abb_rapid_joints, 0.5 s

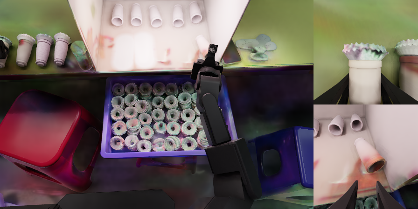R joints -32 39 22 -85 -39 -24 42, 597 -406 66, 87 -18 -46, -20 -98 1, 30. L joints 58 -21 -9 38 22 -7 -61, 698 388 34, 59 2 -81, 6 -100 2, 46. Camera 107 -176 750, 42 -5 -91, -5 -100 3
T_ROB_R: MoveAbsJ [-31.9,38.7,22.3,-84.8,-38.7,-24.5,42.1], vmax, fine, tool0;
T_ROB_R: g_MoveTo 29.8;
T_ROB_L: MoveAbsJ [58.2,-21.5,-9.5,38.3,21.6,-7.4,-60.6], vmax, fine, tool0;
T_ROB_L: g_MoveTo 46.2;

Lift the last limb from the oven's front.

T_ROB_R: g_MoveTo 30.4;
T_ROB_L: MoveAbsJ [60.9,-20.5,-10.9,33.0,20.5,-8.3,-58.0], vmax, fine, tool0;
T_ROB_L: g_MoveTo 0.7;
